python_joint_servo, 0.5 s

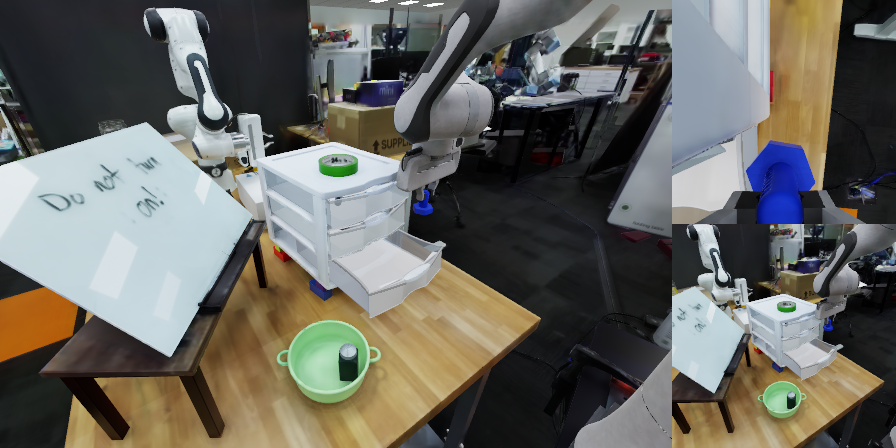R joints -4 14 -13 -128 5 142 18, 523 -158 234, 0 0 -100, 11 -99 0, 21. Camera 74 387 536, 74 -45 -50, -54 -84 -3
arm.servo_j([-0.063, 0.242, -0.230, -2.234, 0.085, 2.472, 0.323])
arm.gripper.move(0.021)

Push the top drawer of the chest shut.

arm.servo_j([-0.057, 0.229, -0.228, -2.255, 0.080, 2.478, 0.339])
arm.gripper.move(0.000)
